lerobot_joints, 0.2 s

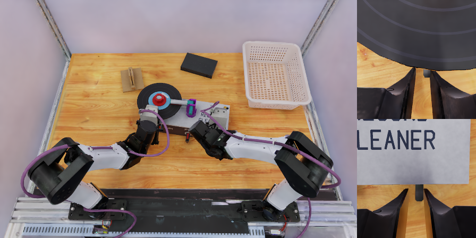R joints 51 91 45 -17 39 49, 269 -114 50, 71 -13 -70, -16 -99 3, 21. L joints -41 84 25 26 -26 -16, 305 124 62, 85 -17 -49, -19 -98 1, 21. Camera -171 17 974, 50 1 -87, 1 -100 0
{"right_j1.pos": 50.8, "right_j2.pos": 90.7, "right_j3.pos": 44.8, "right_j4.pos": -17.1, "right_j5.pos": 39.2, "right_j6.pos": 49.2, "right_grip.pos": 24, "left_j1.pos": -41.4, "left_j2.pos": 84.1, "left_j3.pos": 25.5, "left_j4.pos": 26.3, "left_j5.pos": -25.7, "left_j6.pos": -16.4, "left_grip.pos": 24}

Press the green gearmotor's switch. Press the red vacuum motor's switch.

{"right_j1.pos": 50.7, "right_j2.pos": 90.3, "right_j3.pos": 44.7, "right_j4.pos": -15.9, "right_j5.pos": 38.8, "right_j6.pos": 48.9, "right_grip.pos": 23, "left_j1.pos": -41.4, "left_j2.pos": 84.3, "left_j3.pos": 25.6, "left_j4.pos": 25.8, "left_j5.pos": -26.8, "left_j6.pos": -16.6, "left_grip.pos": 23}
